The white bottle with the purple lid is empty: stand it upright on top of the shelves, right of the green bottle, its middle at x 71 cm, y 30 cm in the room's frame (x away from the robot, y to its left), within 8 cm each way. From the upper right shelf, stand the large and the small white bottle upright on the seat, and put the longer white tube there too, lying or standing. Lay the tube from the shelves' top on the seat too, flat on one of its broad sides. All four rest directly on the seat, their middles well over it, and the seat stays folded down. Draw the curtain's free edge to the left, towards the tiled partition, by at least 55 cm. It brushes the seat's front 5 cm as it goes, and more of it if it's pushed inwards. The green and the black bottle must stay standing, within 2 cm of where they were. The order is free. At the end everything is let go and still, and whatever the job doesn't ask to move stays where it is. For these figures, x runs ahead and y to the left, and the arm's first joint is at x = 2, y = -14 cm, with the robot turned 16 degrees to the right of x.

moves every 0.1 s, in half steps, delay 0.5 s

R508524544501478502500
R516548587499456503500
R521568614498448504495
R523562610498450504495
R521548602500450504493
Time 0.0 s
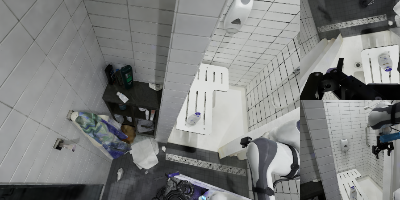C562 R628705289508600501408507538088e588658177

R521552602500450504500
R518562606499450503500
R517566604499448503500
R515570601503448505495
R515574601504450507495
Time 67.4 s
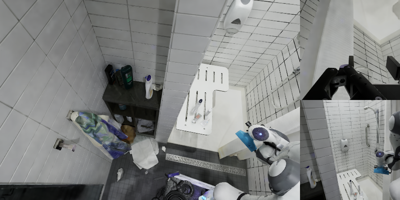C562 R688775334547583530448499585059e624645246

R513468480
R503494489
R492512495
R496504498
hold
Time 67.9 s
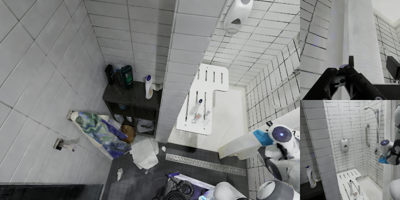C562 R700747323556579526459499591059e607639230

hold
R498502497
hold
hold
hold
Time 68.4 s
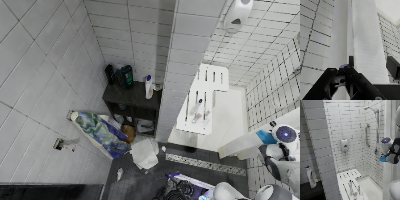C562 R701745322556579525460499591059e605639228

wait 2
R528500511
R556500522
R574504529
R567506529
R546500521
R534498517
R517502508500500500460
R508504505500500500460
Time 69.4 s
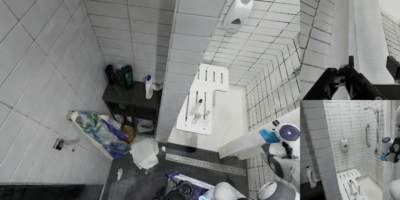C562 R708745323556579525460500592059e609639230

R501502502500498500460
R501500502500498500460
R501502502500500500465
R501502502501500502475
R501502502500500500486
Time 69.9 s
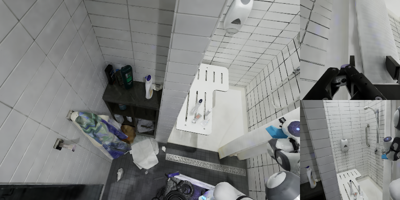C562 R717745327556579525460500592050e617641236

R497500507500498500495
R502500499500502500495
R502500499500500500495
hold
R481500495
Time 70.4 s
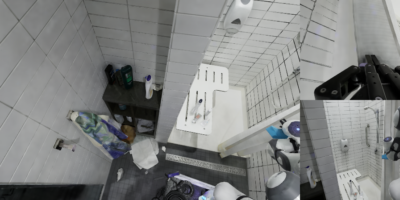C562 R718745327556579525460500592005e617641236

R460500489
R415500484
R387500480
R363500488
R359502493
R358502506
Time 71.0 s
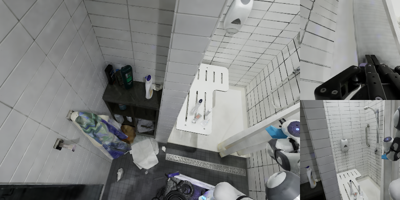C562 R716745327556579525459500591005e615641235

R359504512
R362504520
R364504523
R364504523
R362504524
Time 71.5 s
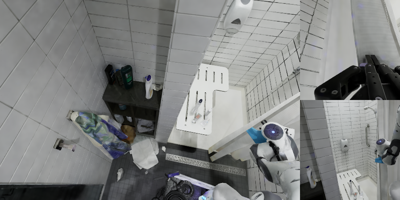C562 R686745325556579526459500591005e599639223

R362504524
R364504523
R365504525
R364504527e490498522
R364506527e490498534
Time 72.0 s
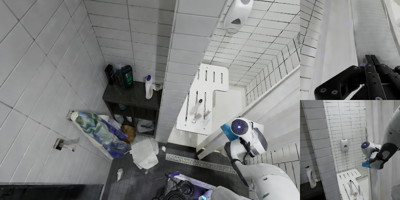C562 R650745331556578526459500591005e589642214

R364506527
R366506526
R364506527
R381506524
R398506521
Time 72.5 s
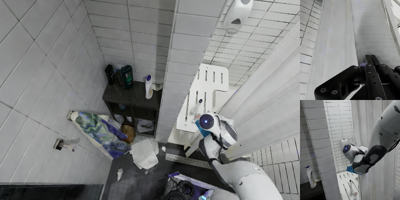C562 R615744338556578526459500591005e587642215

R425506516
R434506515
R465506508
R488506503
R501506497
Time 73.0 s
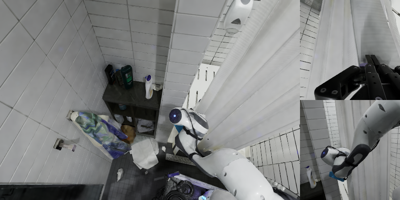C562 R582744344556579526459500591005e588641228

R501506497
R501506497
R501506497
R501506497
R501506497
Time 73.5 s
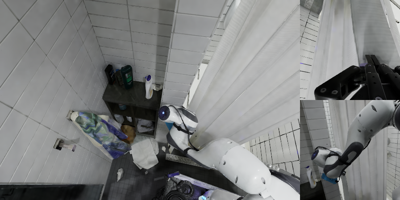C562 R572744347556579525459500591005e591641238

R501506497
R501506497
R501506497
R501506497
R501506497
R501506497498500501535
R501506497498500501535
R499504498500500500533
R498494504503500501524
R488484491500500500514
R482478478
R466460460
R457450449
R455448446
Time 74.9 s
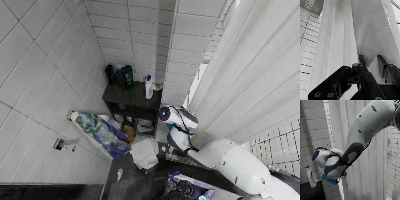C562 R572746346556579525459500591031e591641237

R457452449
R479474473
R495492491
R504504502
hold
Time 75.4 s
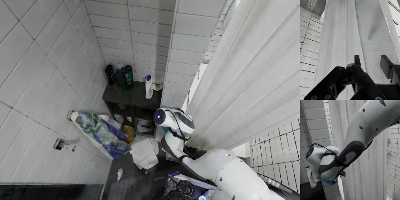C562 R564737339556579526459499591040e587641228

hold
hold
hold
hold
hold
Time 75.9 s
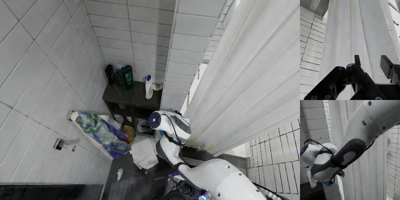C562 R560733334556579525459500591040e585642222

hold
hold
hold
hold
hold
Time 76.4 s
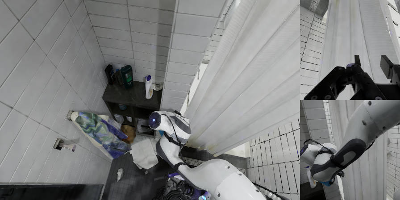C562 R560733334556579525459500591040e585642222

hold
hold
hold
hold
hold
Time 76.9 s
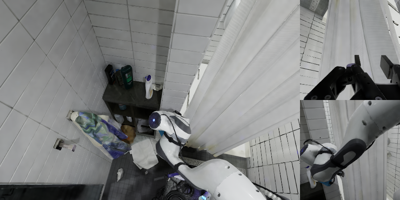C562 R560733334556579525459500591040e585642222

done
